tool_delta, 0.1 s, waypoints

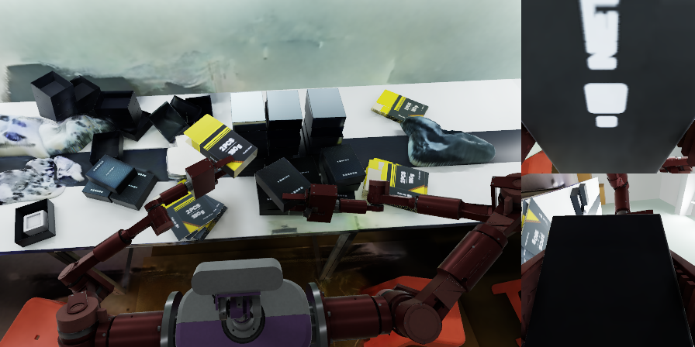R 83 907 516, -99 4 10, -3 -100 9, 53. L -116 883 658, 81 4 59, 11 -99 -9, 58. Camera 1202, 0 82 57, 100 0 0

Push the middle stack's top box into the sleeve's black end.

R524519522502517500459 L502502497500500500497
